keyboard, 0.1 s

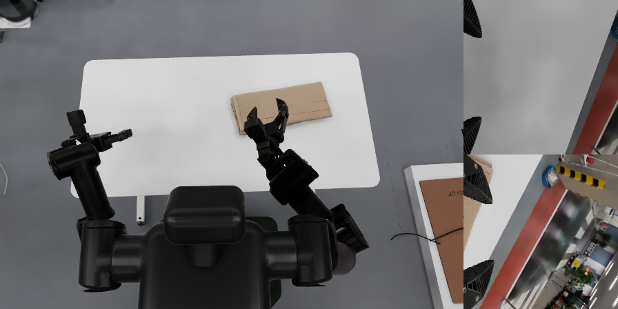R 126 1024 519, 0 30 95, 86 -49 15, 75. L -391 1188 483, 37 70 61, 90 -43 -5, 94. Camera 1281, 1 95 31, 100 -1 0

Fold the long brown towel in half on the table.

R> d13 r2 w1 j2
